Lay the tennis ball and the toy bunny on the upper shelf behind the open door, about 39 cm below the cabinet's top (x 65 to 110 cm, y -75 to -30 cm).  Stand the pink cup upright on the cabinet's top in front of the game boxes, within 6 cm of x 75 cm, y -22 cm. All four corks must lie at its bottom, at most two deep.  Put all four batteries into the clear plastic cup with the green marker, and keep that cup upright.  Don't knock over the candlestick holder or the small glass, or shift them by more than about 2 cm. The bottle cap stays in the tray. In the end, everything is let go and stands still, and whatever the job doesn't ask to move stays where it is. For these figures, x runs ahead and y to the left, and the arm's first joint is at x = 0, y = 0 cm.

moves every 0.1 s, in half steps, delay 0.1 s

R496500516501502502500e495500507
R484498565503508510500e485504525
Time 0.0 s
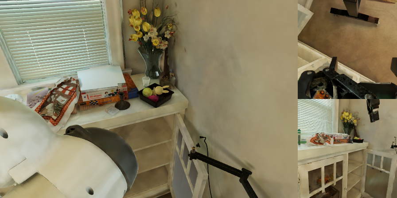C535 R393641337527596491433512427088e473559280

R472494642508520518500e470508555
R470490735512532528500e453518594
R476492701509526523500e455516586
R493496761512532525500e451528614
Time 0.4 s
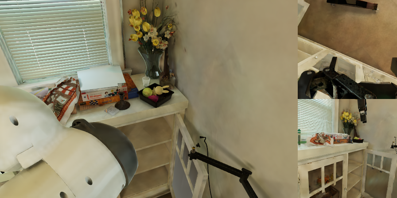C535 R391640361514599493423507436088e471561287

R521496826522540529500e455544642
R519494762520530523500e466538617
R578494827526540524500e484556646
R558496735519528517500e491544612
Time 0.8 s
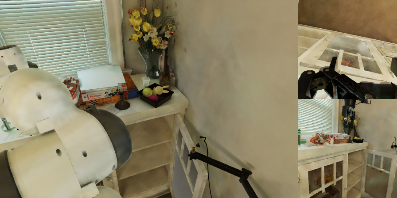C535 R397641401502600503412503453088e468565302

R621494798528536521500e508564637
R587494713521524516500e507550600
R665496774531536517500e527572626
R623496699522526510500e520558595
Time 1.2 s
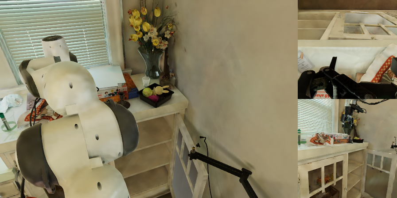C535 R416641438494599516405499470088e470572318

R705498748531536510500e543578614
R649498679525524506500e532564586
R724500709533532504500e552582597
R660498647524522502500e537564571
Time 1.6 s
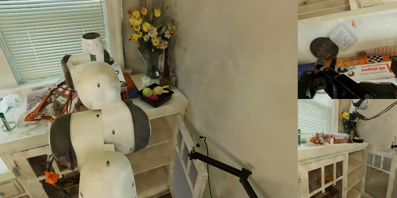C535 R445642467494595530401498487088e476580330

R719498661531528501500e555578579
R749498653531530498500e565586576
R691496618524522498500e551572560
R682498598523520496500e549570552
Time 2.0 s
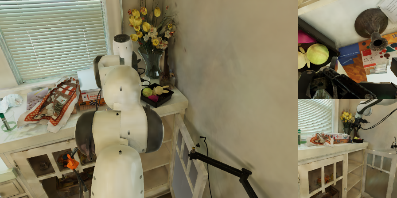C535 R480643487500590543400499503088e484588338

R623496572519512496500e533556541
R569490550514506496500e518540527
R531488533508502498500
R509486523505498497500
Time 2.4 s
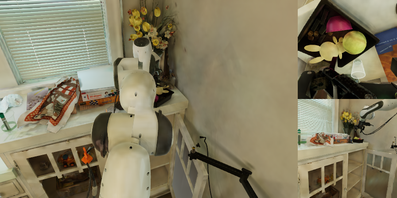C535 R495645494504588548400499510088e489593342

R501486518
R501490513
R502492511
R501496509
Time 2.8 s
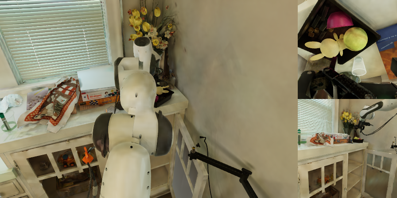C535 R495643495504587549400499509088e489595343

R501498506
R502500503
hold
hold
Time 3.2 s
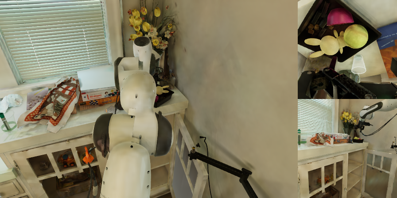C535 R495643496504587550400500508088e489596344

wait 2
R500500496
R501522502500506504490
R505546509501512506490
R507572517504520511494
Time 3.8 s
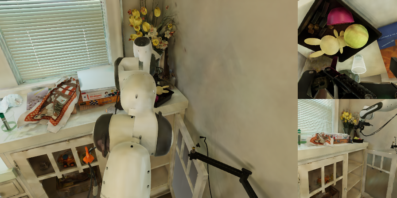C535 R496645497504587549400500509078e489597345

R508590525508524514500
R507582524508524514500
R505576525509520511500
R504560523508516509500
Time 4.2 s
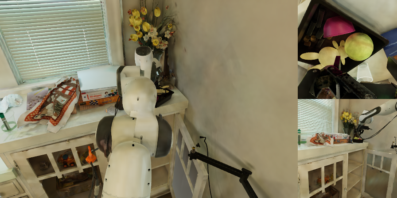C535 R497657500504586550402494518079e490601347

R503544521507514508500
R501534522506510506500
R502526524505508504500
R500514523506506503500
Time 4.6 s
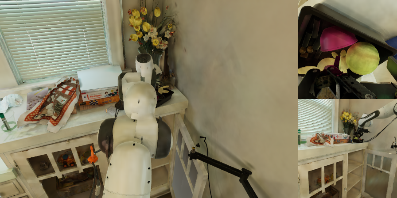C535 R497664502504586550402493521079e490605349

R501514522506506503500
R501512522506506503500
R501512522505506504500
R502508520505506504500
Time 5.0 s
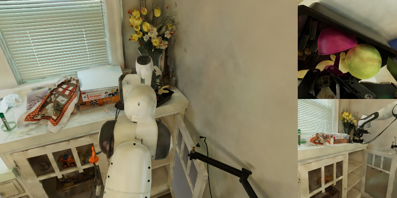C535 R497667503504586551402493521079e490609351

R501510518505506504500
R500512516504506502500
R498514517504506502500
R499510514504506502500
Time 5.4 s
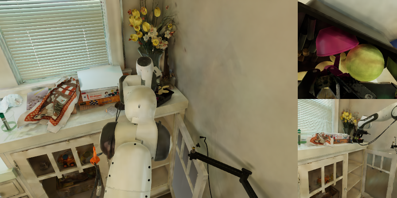C535 R497669505504586552403492521079e490611352

R500506512502506503500
R501500509502506503500
R501498506502506503500
R500498504502506503500
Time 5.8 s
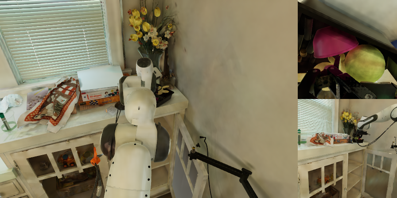C535 R497670506504585552403492521079e489613353

R499500503502506503500
hold
hold
hold
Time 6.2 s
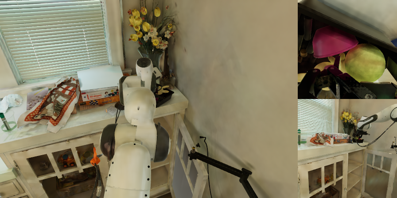C535 R497669506505585552403491523079e489614353

hold
hold
R501500502500500500460
R501498502500500500460
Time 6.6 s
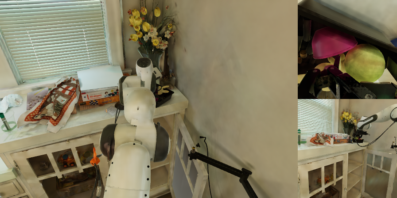C535 R497670506505585552403491524076e489614353

R501498502500500500460
R500500500500500500460
R500500500500500500460
R500500500500500500460
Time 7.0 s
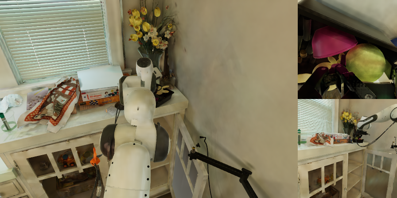C535 R497669506505585552403491524062e489614353

R500500500500500500460
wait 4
R501478497
R500456493
R499424482
R498400469
